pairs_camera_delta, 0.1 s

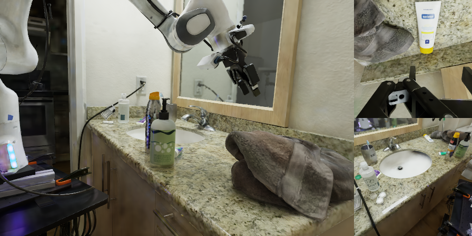R 243 -81 749, 50 83 24, -19 -16 97, 66. Camera 220, 4 -99 -14

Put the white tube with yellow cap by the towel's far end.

position x=-4 y=+2 z=-1 rotation rx=+0.2 ry=+0.0 rz=+0.3 grip=+1
